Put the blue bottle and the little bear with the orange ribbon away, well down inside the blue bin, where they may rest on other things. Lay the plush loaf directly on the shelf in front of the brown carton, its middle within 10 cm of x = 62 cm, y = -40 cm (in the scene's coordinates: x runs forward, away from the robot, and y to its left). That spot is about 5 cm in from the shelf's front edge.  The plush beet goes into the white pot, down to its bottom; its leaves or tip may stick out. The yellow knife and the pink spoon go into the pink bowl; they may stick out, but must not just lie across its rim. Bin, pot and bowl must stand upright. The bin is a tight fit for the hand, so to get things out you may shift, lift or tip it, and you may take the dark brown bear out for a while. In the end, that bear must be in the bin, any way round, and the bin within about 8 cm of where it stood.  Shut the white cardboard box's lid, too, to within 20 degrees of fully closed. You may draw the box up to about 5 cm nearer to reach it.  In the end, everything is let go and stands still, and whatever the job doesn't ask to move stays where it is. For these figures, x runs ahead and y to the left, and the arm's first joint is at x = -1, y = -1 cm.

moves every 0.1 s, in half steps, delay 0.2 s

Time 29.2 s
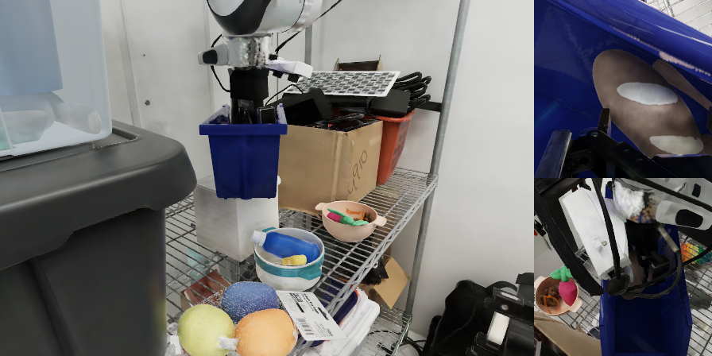C521 R491548406502600505544504410088e572465316

R494504512
R494504512504500504460
R494504512504500504460
R494504510502500504460
R496506506502500502460
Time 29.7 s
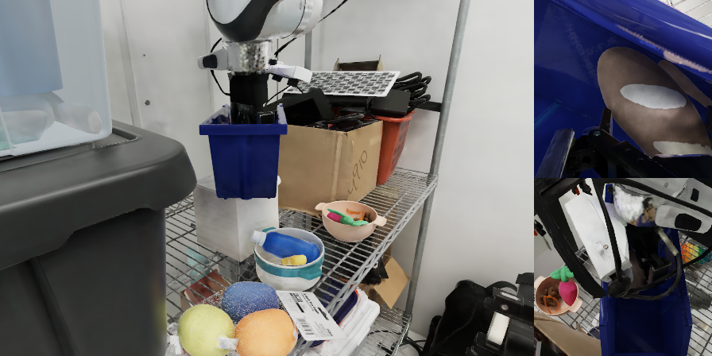C521 R491549406501600506544505410080e572466316

R500510502500502502460
R500510502500502500460
R500508500500502500460
R500506498
R500504498
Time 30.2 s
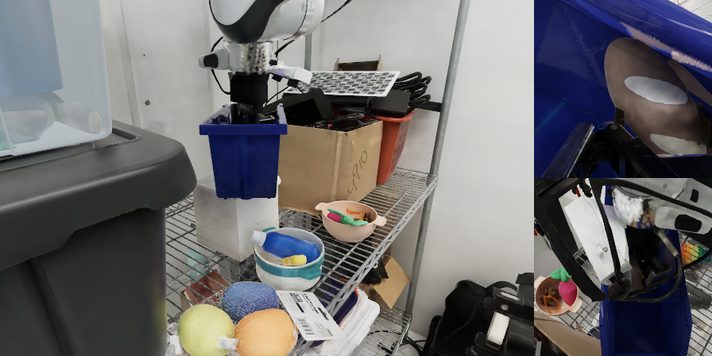C521 R490550407500600507545506411065e573466317

R500504498
R500504498
R500486498
R500468498
R502442498
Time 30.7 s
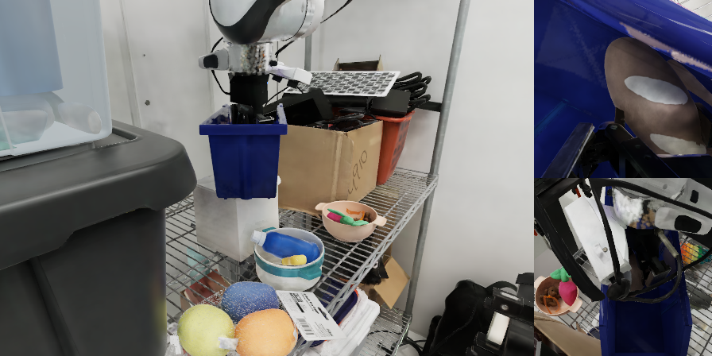C521 R490550408500600507544507410064e573466317

R502416500
R504382498
R508354496500500498460
R508336492504498498460
R506328486506498498460
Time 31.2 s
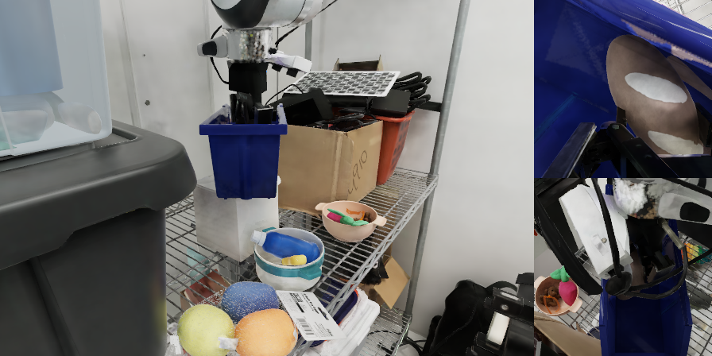C521 R489542409499600508543508410062e573464316

R508350480506498496460
R512374478504498494460
R512418480502498494460
R512450482500498494460
R512472484498498494460
